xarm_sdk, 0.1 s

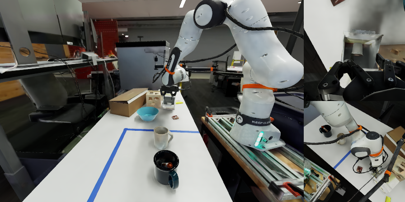R 302 -520 129, -6 -35 -94, 98 -20 2, 61. Camera 498 482 496, -5 -93 -36, -100 6 -1
arm.set_servo_cartesian([301.9, -520.5, 129.4, 179.0, 20.5, 78.1])
arm.set_gripper_position(585)

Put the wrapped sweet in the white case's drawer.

arm.set_servo_cartesian([281.8, -466.5, 126.7, 180.5, 16.7, 84.4])
arm.set_gripper_position(654)
